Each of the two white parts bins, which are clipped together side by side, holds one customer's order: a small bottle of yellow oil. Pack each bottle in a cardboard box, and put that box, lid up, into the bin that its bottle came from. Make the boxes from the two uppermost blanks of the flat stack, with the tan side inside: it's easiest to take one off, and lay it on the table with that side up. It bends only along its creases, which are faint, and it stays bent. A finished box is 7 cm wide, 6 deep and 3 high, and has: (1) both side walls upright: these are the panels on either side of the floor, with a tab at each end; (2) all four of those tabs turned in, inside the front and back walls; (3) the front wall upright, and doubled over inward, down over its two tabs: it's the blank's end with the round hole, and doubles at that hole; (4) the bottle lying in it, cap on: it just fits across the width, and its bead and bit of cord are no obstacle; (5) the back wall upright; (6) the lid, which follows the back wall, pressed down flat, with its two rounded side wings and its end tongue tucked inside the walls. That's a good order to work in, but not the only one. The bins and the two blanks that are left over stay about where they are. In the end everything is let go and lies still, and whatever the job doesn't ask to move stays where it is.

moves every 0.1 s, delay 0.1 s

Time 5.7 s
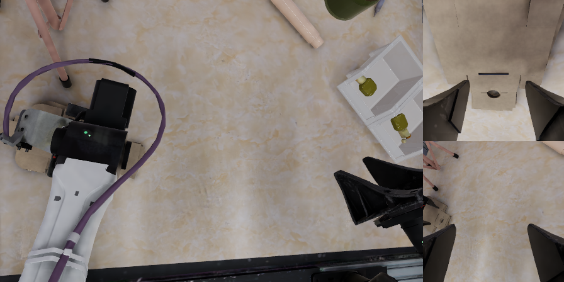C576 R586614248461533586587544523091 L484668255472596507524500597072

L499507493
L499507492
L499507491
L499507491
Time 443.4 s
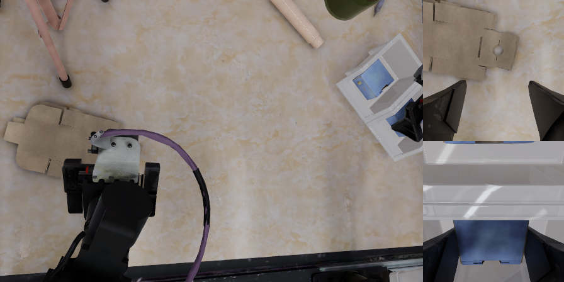C576 R662670277474593526576503565072 L492648244503578563600500495080

R498509497
R498509496
R498509496
R498507497
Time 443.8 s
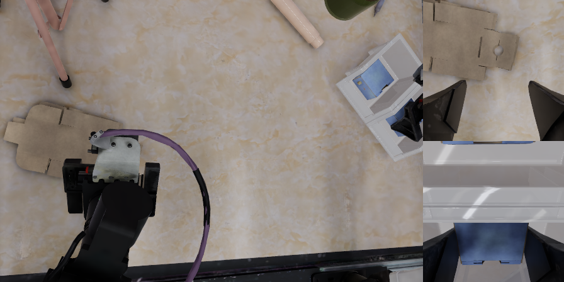C576 R662671277474593526576503565072 L492648244503578563600500495080

R499503499
hold
hold
hold
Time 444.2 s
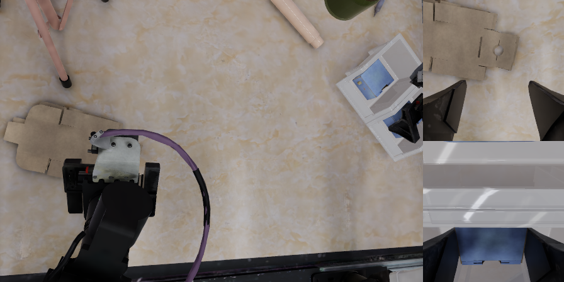C576 R661672276474593526576503565072 L492648244503578563600500495080

hold
hold
R500500499499499500514
R500500499499499500513
R500500500499499500511
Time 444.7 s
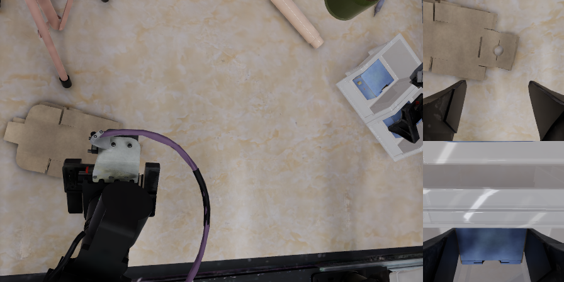C576 R661672276474593526576503565078 L492648244503578563600500495080

hold
hold
hold
R500497501
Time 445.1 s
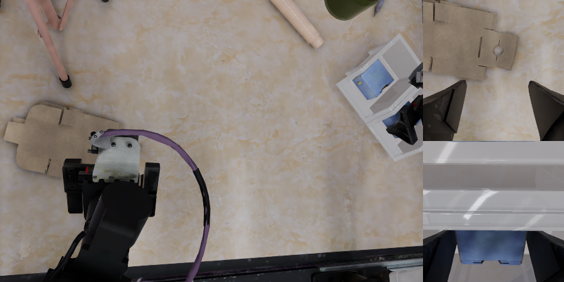C576 R661673276474593526575503566083 L492648244503578563600500495080

R501497501
R501489501
R500483501
R500470501
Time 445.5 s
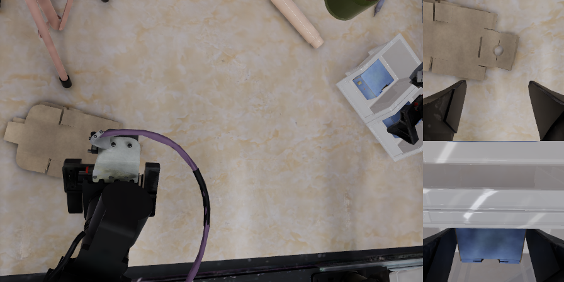C576 R662672277474593525575503566083 L492648244503578563600500495080

R499460499
R499451498
R498446496
R497443493
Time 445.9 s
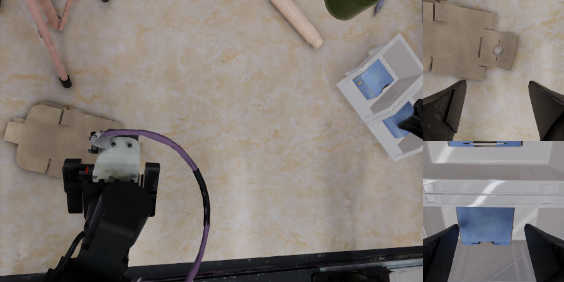C576 R662662279474593526575503566083 L492648244503578563600500495080

R496442491
R495448490
R495454489
R495471488
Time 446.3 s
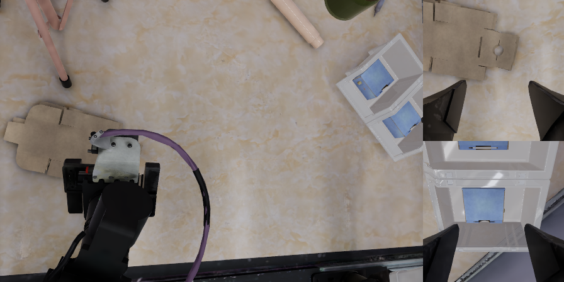C576 R663646280475593528575501566083 L492648244503578563600500495080

R495486488497501501500
R496497490497501501500
R497499493
R498498495
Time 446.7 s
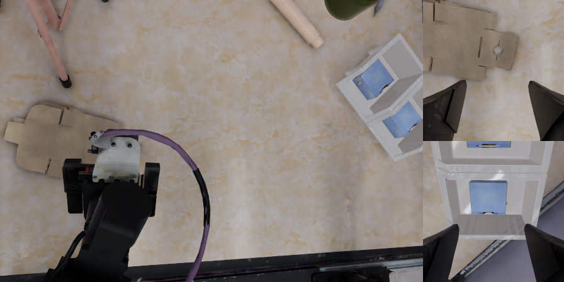C576 R662641278474593527575502566083 L492648244503578563600500495080

R498498496
R498498496
R499498496
R500498496
R500496498
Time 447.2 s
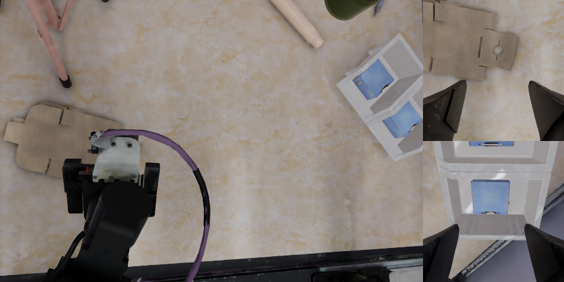C576 R662642278473593525575504566083 L492648244503578563600500495080

R500495499
R501494501
R501496501
hold
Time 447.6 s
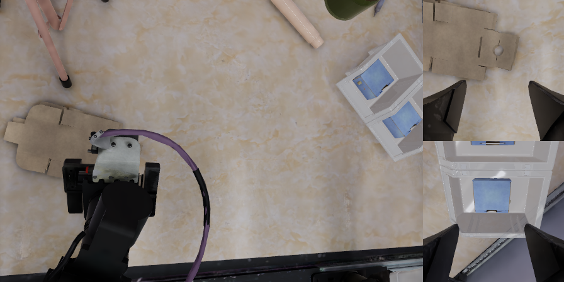C576 R662641277474593526575503566083 L492648244503578563600500495080

hold
hold
hold
hold
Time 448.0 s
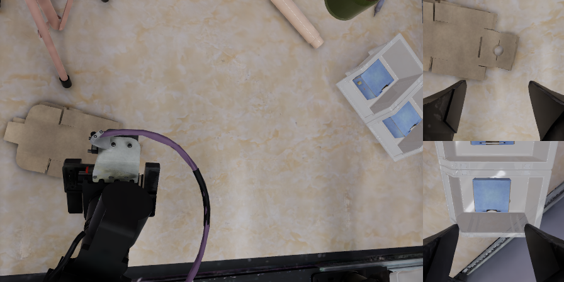C576 R662641277474593526576503565083 L492648244503578563600500495080

hold
hold
hold
hold
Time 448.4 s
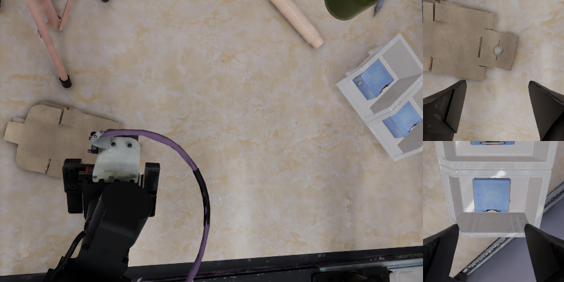C576 R662641277474593526576503565083 L492648244503578563600500495080

hold
hold
hold
hold
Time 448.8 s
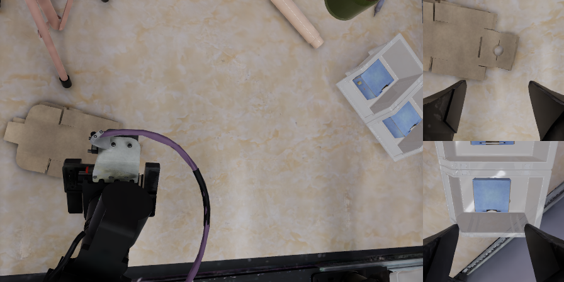C576 R662641277474593526576503565083 L492648244503578563600500495080

done
